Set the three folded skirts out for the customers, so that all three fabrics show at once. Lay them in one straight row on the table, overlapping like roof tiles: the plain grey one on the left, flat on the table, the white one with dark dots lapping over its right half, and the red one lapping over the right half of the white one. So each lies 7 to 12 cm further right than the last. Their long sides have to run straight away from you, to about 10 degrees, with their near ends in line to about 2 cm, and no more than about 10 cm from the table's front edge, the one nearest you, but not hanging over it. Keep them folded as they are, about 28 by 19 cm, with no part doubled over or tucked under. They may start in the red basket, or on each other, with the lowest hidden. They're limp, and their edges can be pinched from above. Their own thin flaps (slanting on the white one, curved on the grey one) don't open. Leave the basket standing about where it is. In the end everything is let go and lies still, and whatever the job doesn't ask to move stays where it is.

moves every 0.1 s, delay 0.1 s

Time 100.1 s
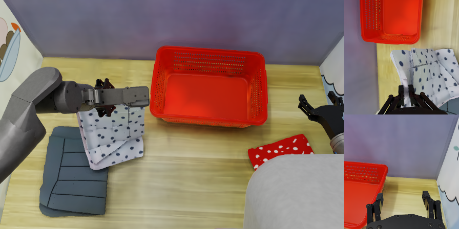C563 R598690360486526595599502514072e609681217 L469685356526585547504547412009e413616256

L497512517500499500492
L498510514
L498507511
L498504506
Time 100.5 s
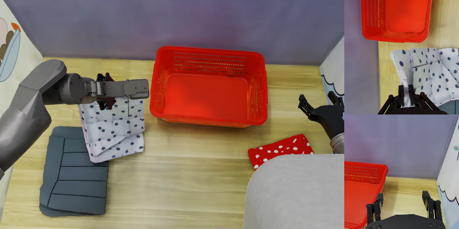C563 R598690360486526595599502514072e609681217 L468689363525585547505547412009e414617262

L499503505500499500492
L499503506
L499504507
L498504507e501506504
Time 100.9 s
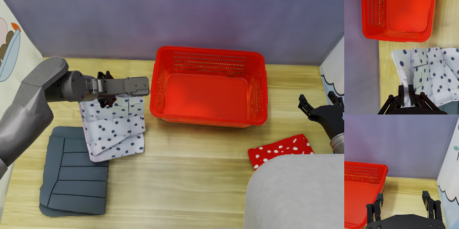C563 R598690360486526595599502514072e609681217 L467691365524585547506547412009e415617264

L499504506e501506504
L499503506
L500501504
L500499503
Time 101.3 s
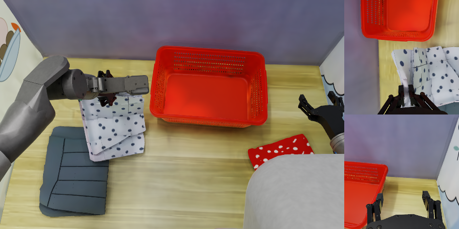C563 R598690360486526595599502514072e609681217 L467693367524585547506547412009e415619266

L500498502
L499498501
L499498501
L499498501
L499498501
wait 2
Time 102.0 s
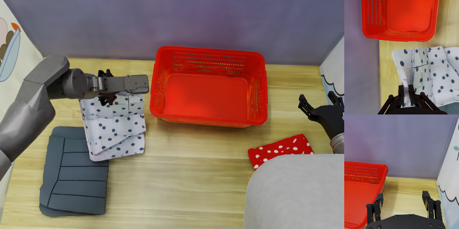C563 R598690360486526595599502514072e609681217 L467693367525585547506547412009e415619266

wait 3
L498512510500499500492
L496523519
L499521512
L498522511499499500492
